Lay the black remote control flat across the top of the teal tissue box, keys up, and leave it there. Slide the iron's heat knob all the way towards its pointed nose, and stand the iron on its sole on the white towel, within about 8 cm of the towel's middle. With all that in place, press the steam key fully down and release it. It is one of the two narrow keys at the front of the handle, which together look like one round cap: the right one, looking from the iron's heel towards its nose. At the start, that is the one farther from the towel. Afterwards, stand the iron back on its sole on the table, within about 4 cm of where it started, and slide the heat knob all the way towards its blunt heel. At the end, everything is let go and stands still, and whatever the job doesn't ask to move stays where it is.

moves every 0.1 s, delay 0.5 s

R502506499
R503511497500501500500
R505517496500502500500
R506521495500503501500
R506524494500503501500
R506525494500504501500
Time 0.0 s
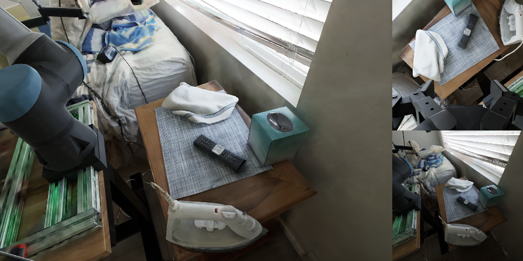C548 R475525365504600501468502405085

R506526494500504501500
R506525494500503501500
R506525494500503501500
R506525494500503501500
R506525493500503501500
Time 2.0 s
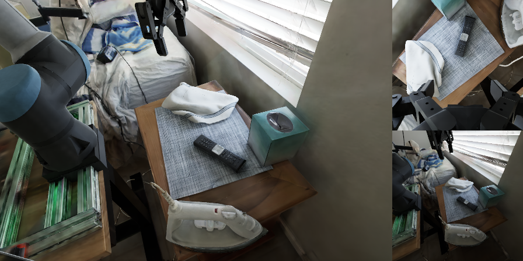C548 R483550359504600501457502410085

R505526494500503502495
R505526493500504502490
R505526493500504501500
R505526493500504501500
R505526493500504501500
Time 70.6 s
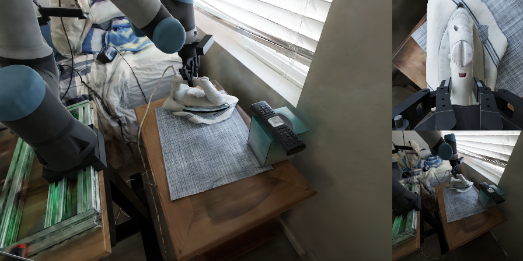C548 R484609413500600501461501408033

R502478487
R502486492
R502492496
R502494498
R502496499
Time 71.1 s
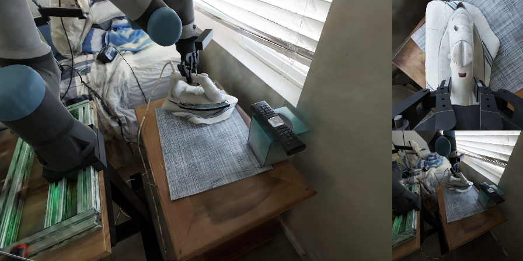C548 R484603410499600500461500408033

R502497499
R502498500
hold
hold
hold
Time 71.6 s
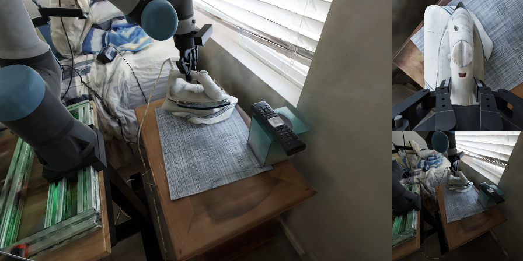C548 R484599407499600500461500408033

hold
R500500494
R499500488
R499500483
R498501479500499500490
R498501477
R498501476500498500490
R498501475
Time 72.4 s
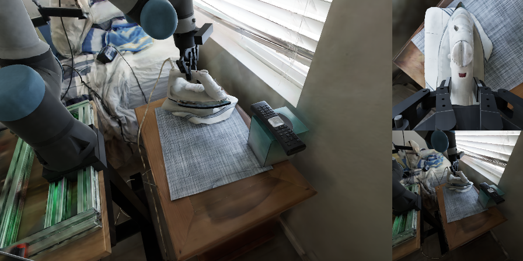C548 R484598407500600501461501408032

R498501478
R498501478500498500490
R498501478
R498501477
R497501476500498500490
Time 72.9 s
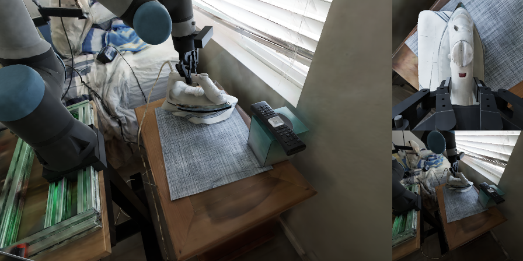C548 R484598400500600501462501408032

R497501476
R497501475
R497501475500498500490
R498501479
R498501479
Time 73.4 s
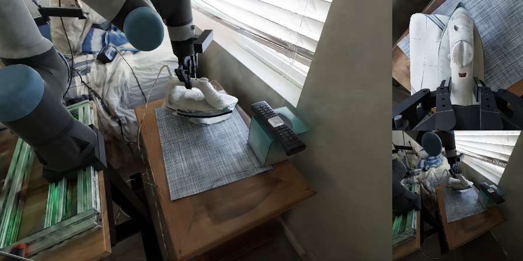C548 R484598393500600501463501407032

R498501478500498500490
R498501477
R498501476
R498501476500498500490
R498501475
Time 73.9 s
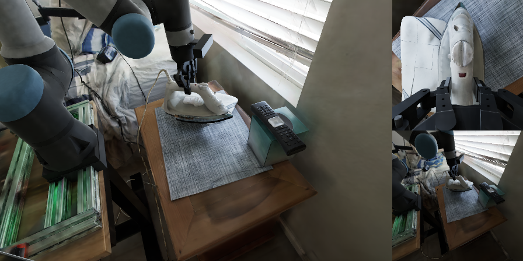C548 R483598386500600501465501406032

R498502475
R498502478500498500490
R498502478
R498502478
R498502477500498500490
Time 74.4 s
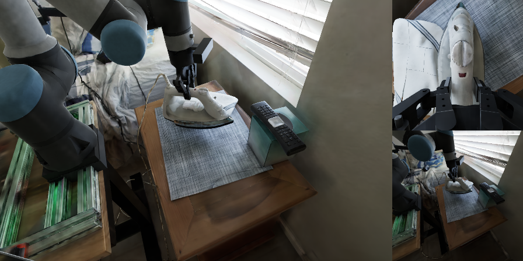C548 R483599379500600501466501406032

R499502477
R499502476
R499502476500498501490
R499501475
R499501479
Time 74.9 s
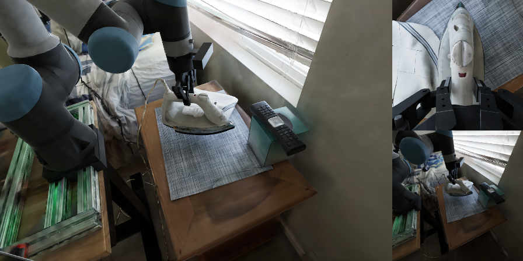C548 R483599373500600501468501405032

R499502479500498500490
R499502478
R499502477
R499502476500498500490
R499502476
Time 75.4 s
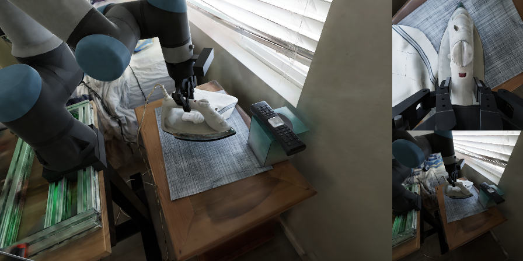C548 R483599365500600501469501405032

R499502476
R500502476500498500490
R500502479
R500502479
R500503478
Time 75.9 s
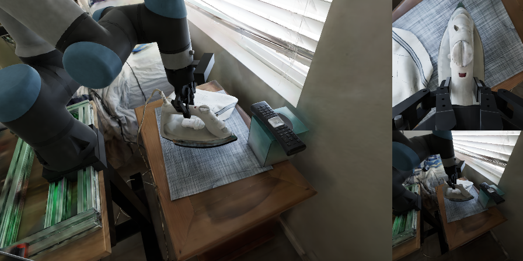C548 R483599359500600501471501404032

R500503477500498501490
R501503476
R501503476
R501503476
R500503476500498501490
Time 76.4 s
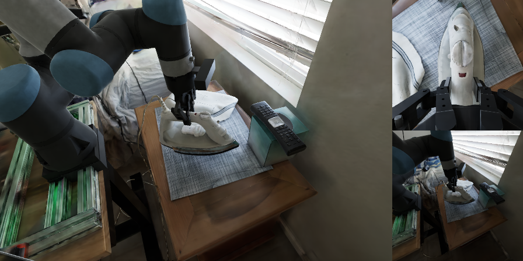C548 R483600352501600501472501404032

R499504479
R500504479
R500504478
R501504477500498500490
R501504476
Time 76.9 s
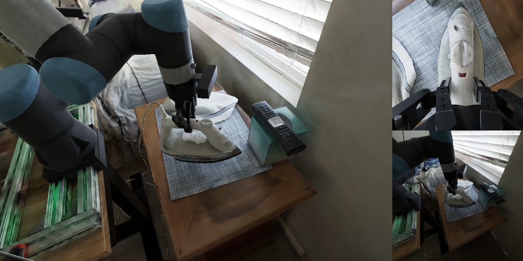C548 R484600345500600501474501404032

R501504476
R501505476
R501505476500498501490
R501505480
R501504479
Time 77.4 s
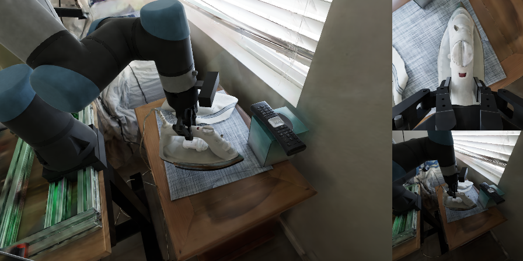C548 R485601338501600501475501403032

R502504479
R503504477500498501490
R503504476
R504504475
R504504475
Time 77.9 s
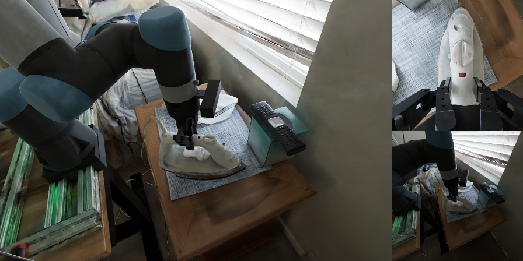C548 R485601332501600501477501403032

R504503475500498500490
R503503478
R503503478
R504503478
R504504477500498500490
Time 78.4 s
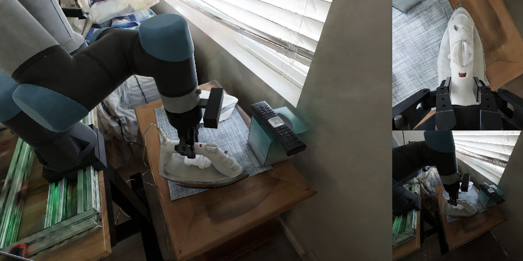C548 R486602324500600501478501402032

R504504476
R504504476
R504504476
R505504476500498500490
R504503479
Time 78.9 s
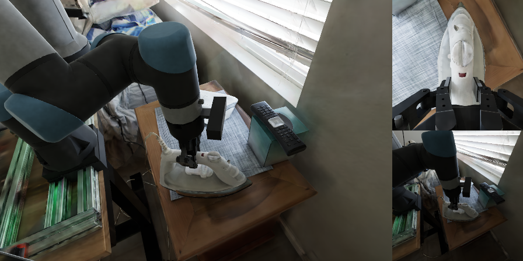C548 R487603317500600501480501402032

R504503479
R504503478
R504504477500498501490
R504504476
R504504476
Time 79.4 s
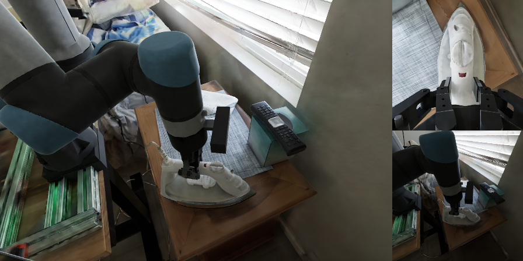C548 R489604310500600500481500402032

R504504475
R504504476500498501490
R503504479
R502506480
R502508482
